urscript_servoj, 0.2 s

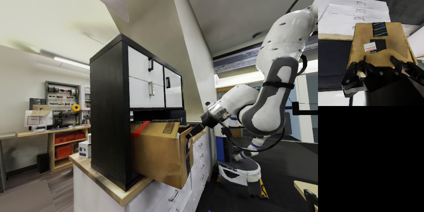R joints 19 1 -27 -156 -19 209 10, 569 -14 227, 76 4 -64, -5 100 0, 88. Camera 380 524 370, 57 -82 5, -82 -57 -5
servoj([0.3250, 0.0225, -0.4674, -2.7264, -0.3310, 3.6515, 0.1762])
rq_move(0)

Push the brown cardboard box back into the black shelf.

servoj([0.3206, 0.0686, -0.4720, -2.6676, -0.3208, 3.6538, 0.1888])
